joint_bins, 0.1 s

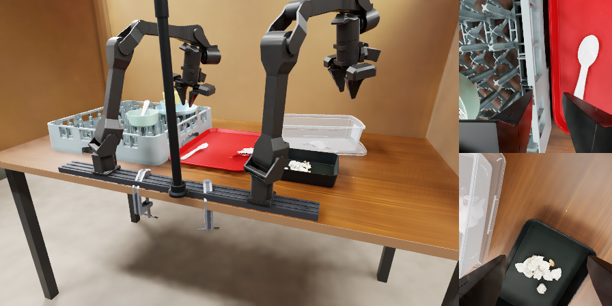R joints -34 93 104 -87 0 30, 266 -427 265, 20 -14 -97, -88 -46 -12, 63. L joints -30 106 101 -88 -12 -27, 302 114 183, 6 21 -98, -6 -97 -22, 24. Camera -638 -388 404, 88 31 -37, 34 -94 0

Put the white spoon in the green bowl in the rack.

128 128 128 128 128 128 190 122 135 124 133 126 121 72
